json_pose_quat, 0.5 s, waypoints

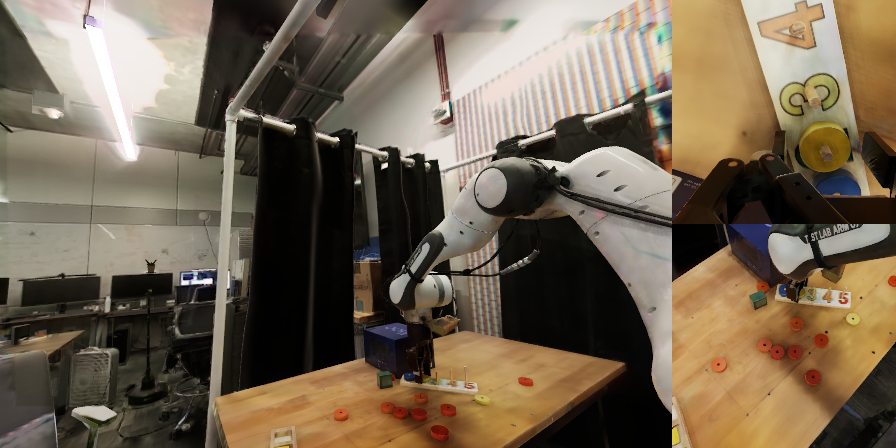R 632 -78 23, 0 0 -100, -43 90 0, 55. Camera -84 503 379, 90 -40 14, -40 -92 -5
{"arm": {"position": [0.632, -0.078, 0.023], "rotation": [0.000, 0.221, -0.975, 0.001], "gripper": 0.055}}

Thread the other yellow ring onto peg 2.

{"arm": {"position": [0.618, -0.083, 0.052], "rotation": [0.001, 0.222, -0.975, -0.001], "gripper": 0.054}}
